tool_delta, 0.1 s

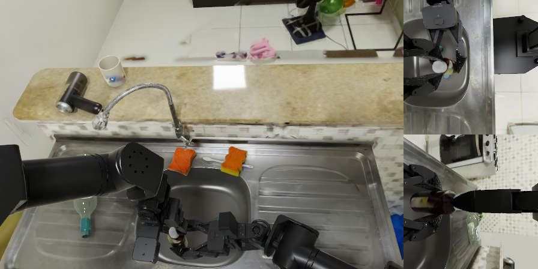R -178 886 293, -96 26 10, 10 0 99, 48. L -167 820 293, 0 100 0, -99 0 15, 27. Camera 1067, -9 80 60, 99 11 0

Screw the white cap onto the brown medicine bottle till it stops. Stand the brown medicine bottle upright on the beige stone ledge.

R498500500500500500456 L499500501500500529473
